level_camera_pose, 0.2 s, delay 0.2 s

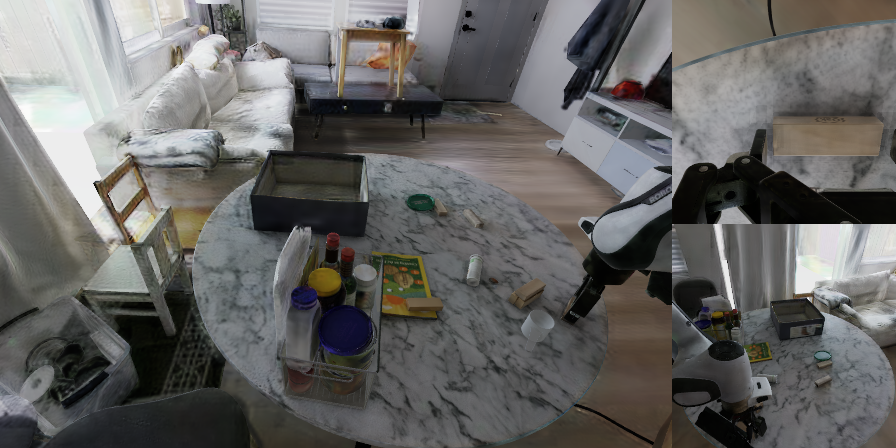R 563 568 468, 0 100 0, -69 0 -73, 88. Camera 583, 3 61 79, 100 -6 0
R641642367500600500431500427088

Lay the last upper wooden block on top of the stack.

R641644367500600499431500427088
